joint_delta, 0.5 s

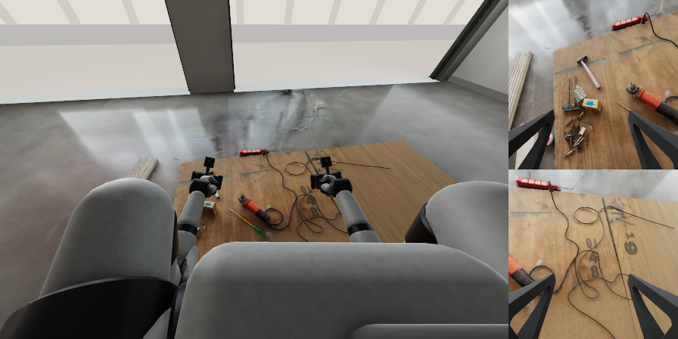R joints 6 15 1 -97 1 40 1, 588 -291 519, 73 -15 -66, -1 -98 20, 89. L joints 6 15 -1 -97 0 39 0, 586 276 511, 74 13 -66, -3 -98 -22, 89. Torso joints 400. Base. Camera 60 58 1140, 69 -1 -73, 0 -100 2

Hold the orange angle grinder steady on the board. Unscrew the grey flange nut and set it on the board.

R500500500500500500500499 L500500500500500500500501 B524510487
